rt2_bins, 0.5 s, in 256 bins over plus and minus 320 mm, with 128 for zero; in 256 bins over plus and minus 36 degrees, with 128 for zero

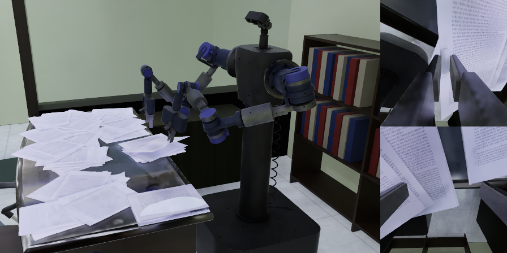R 418 -474 99, 1 0 -100, -3 -100 0, 90. L 376 -172 102, 12 -21 -97, 46 -86 24, 10. Camera 934 1678 881, -32 -88 -34, -94 34 0

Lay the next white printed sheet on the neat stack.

0 128 128 128 128 128 128 1 139 141 130 128 127 113 255
